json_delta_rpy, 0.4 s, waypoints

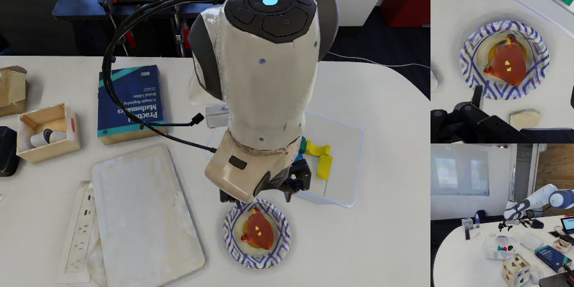R 765 294 154, 20 11 -97, -11 99 9, 87. Camera 868 215 598, -45 -2 -89, 0 100 -2

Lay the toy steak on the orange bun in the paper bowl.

{"arm": {"position": {"x": 2.8, "y": 2.0, "z": 1.8}, "rotation": {"roll": 0.3, "pitch": -0.1, "yaw": -0.1}, "grip": 1.00}}
